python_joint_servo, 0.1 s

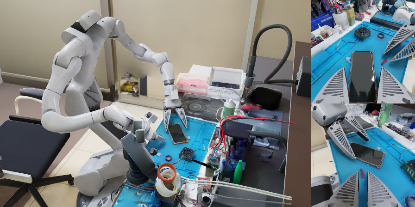R joints -82 -47 -4 -130 14 -50 47, 429 -105 36, 35 61 -71, 87 -50 -1, 25. L joints 55 41 30 -127 -30 68 -21, 478 1 43, 36 -56 -74, -84 -54 0, 100. Camera 887 -1467 1244, -28 78 -56, 94 34 0
right.servo_j([-1.435, -0.815, -0.073, -2.269, 0.240, -0.878, 0.813])
right.gripper.move(0.025)
left.servo_j([0.964, 0.715, 0.525, -2.223, -0.516, 1.194, -0.373])
left.gripper.move(0.100)

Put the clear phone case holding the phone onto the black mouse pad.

left.servo_j([0.962, 0.712, 0.532, -2.216, -0.514, 1.186, -0.366])
left.gripper.move(0.102)
